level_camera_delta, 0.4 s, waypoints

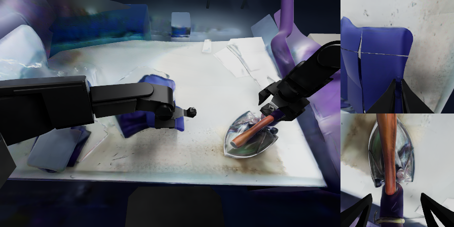R 342 445 267, 0 100 1, -55 -1 84, 74. L -19 530 257, 1 100 2, 2 2 -100, 8. Base. Camera 636, 0 87 50, 100 0 0

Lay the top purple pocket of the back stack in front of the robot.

R500500500500500500501 L500551421501501501492
